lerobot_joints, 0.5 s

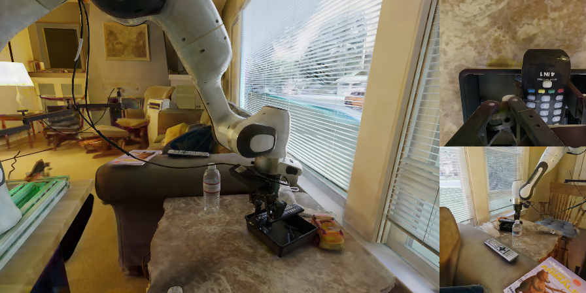R joints -2 56 8 -93 -12 148 -5, 653 64 76, -2 1 -100, -32 95 2, 49. Camera 366 -473 483, 24 93 -28, 97 -25 2
{"j1.pos": -2.1, "j2.pos": 56.2, "j3.pos": 7.6, "j4.pos": -93.3, "j5.pos": -12.3, "j6.pos": 148.2, "j7.pos": -4.7, "grip.pos": 56}

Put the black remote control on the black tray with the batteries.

{"j1.pos": -2.1, "j2.pos": 57.8, "j3.pos": 7.1, "j4.pos": -92.4, "j5.pos": -12.7, "j6.pos": 149.9, "j7.pos": -4.7, "grip.pos": 11}
